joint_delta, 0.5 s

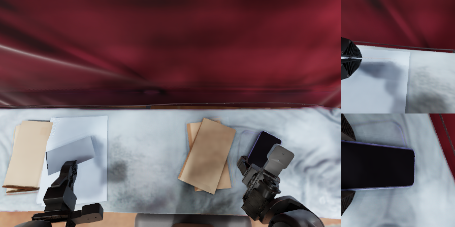R joints 18 -20 36 -90 -57 2 -53, 240 -205 9, 43 -25 -87, -50 -86 0, 78. L joints 25 53 -45 -90 -21 28 44, 229 395 70, 87 11 -47, -47 -5 -88, 1. Camera 149 46 797, 33 5 -94, 2 -100 -4

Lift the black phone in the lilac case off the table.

R515438519369488578454482 L482480496541496477501517
